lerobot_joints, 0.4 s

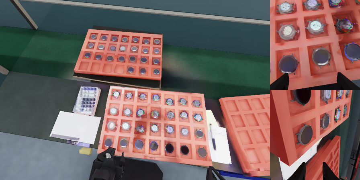R joints 44 76 24 -123 30 -19 41, 223 -362 153, 82 -2 -57, 57 -1 82, 21. L joints -19 -3 -49 126 -30 35 -72, 230 38 173, 70 -5 -71, -8 -100 -2, 60. Camera 238 -44 795, 42 6 -90, 15 -99 0
{"right_j1.pos": 44.2, "right_j2.pos": 76.3, "right_j3.pos": 23.8, "right_j4.pos": -122.5, "right_j5.pos": 30.4, "right_j6.pos": -19.0, "right_j7.pos": 40.7, "right_grip.pos": 21, "left_j1.pos": -19.0, "left_j2.pos": -2.6, "left_j3.pos": -49.4, "left_j4.pos": 126.4, "left_j5.pos": -30.5, "left_j6.pos": 34.9, "left_j7.pos": -72.3, "left_grip.pos": 60}

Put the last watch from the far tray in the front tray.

{"right_j1.pos": 44.2, "right_j2.pos": 76.3, "right_j3.pos": 23.8, "right_j4.pos": -122.5, "right_j5.pos": 30.4, "right_j6.pos": -19.0, "right_j7.pos": 40.7, "right_grip.pos": 21, "left_j1.pos": -18.8, "left_j2.pos": -2.2, "left_j3.pos": -49.3, "left_j4.pos": 126.7, "left_j5.pos": -30.9, "left_j6.pos": 34.8, "left_j7.pos": -72.5, "left_grip.pos": 60}
